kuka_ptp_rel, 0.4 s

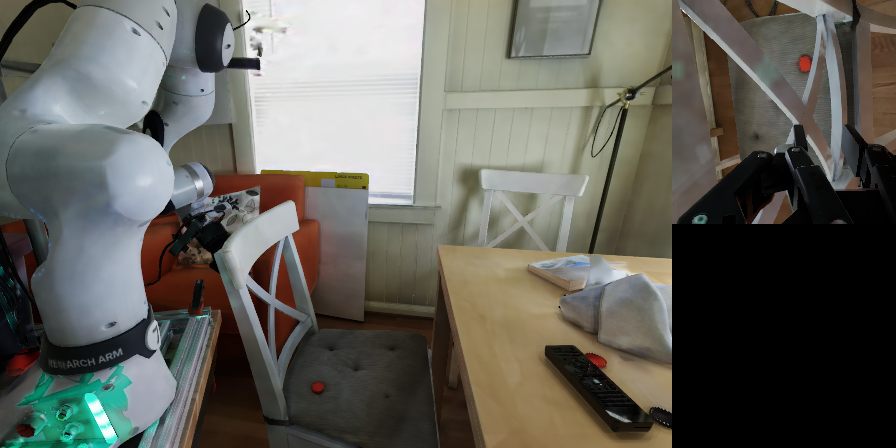R joints 66 38 23 -120 -53 111 69, 140 428 5, 55 -42 -72, -63 36 -69, 33. Camera 233 -433 419, 18 93 -31, 98 -19 -1

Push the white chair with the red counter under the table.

PTP_REL {A1 1.93, A2 4.00, A3 -2.14, A4 2.59, A5 -1.88, A6 -2.12, A7 1.20}
GRIP(32.7)
